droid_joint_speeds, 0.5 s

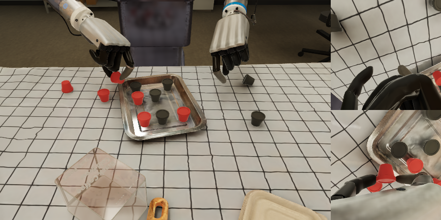R joints 47 -83 -2 -97 -77 52 -46, 345 -90 60, 6 14 -99, 57 81 15, 29, tips 1 96 117, -10 124 143, -23 81 103, -33 82 79, -50 83 72. L joints -44 -89 2 -113 43 80 75, 337 187 61, 1 -19 -98, 93 -35 8, 39, tips 17 90 122, 37 122 141, 35 78 87, 45 82 71, 57 85 57. Camera 863 31 362, -79 1 -62, 0 100 1

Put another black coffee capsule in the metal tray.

[0.50, -0.26, 0.01, 0.48, -0.18, -0.20, -0.33, 0.91, 0.000, 0.000, 0.000, 0.000, 0.000, 0.000, 0.000, 0.000, 0.000, 0.000, 0.000, 0.000, 0.000, 0.000, 0.000, 0.23, -0.33, 0.30, -0.04, 0.02, 0.70, 0.66, 0.56, 0.000, 0.000, 0.000, 0.000, 0.000, 0.000, 0.000, 0.000, 0.000, 0.000, 0.000, 0.000, 0.000, 0.000, 0.000]
